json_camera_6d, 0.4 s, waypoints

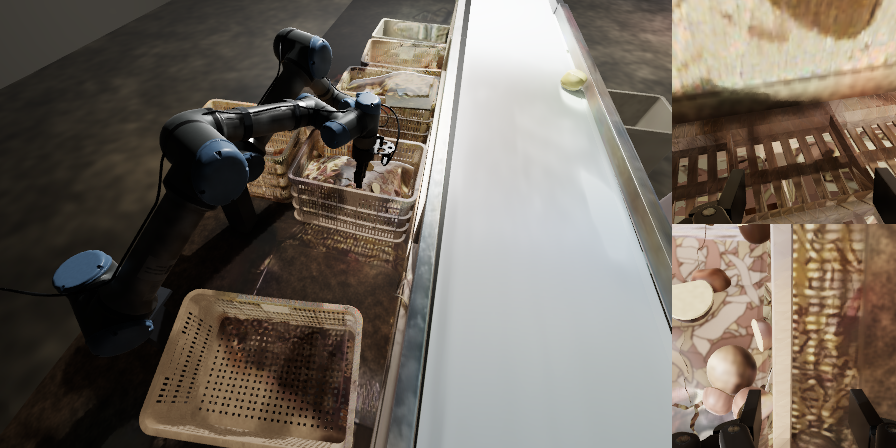R 91 -158 1112, 0 61 79, -28 76 -58, 51. L 151 -318 1543, 7 91 41, 93 8 -35, 70. Camera 1122, 0 -61 -79
{"right": {"position": [0.091, -0.158, 1.112], "rotation": [0.959, 0.226, -0.173, -0.285, 0.760, -0.584], "gripper": 0.051}, "left": {"position": [0.151, -0.318, 1.543], "rotation": [0.349, -0.408, 0.844, 0.935, 0.084, -0.346], "gripper": 0.070}}

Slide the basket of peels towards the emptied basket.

{"right": {"position": [0.093, -0.115, 1.173], "rotation": [0.958, 0.227, -0.173, -0.285, 0.760, -0.585], "gripper": 0.050}, "left": {"position": [0.151, -0.317, 1.543], "rotation": [0.349, -0.409, 0.843, 0.934, 0.083, -0.347], "gripper": 0.070}}
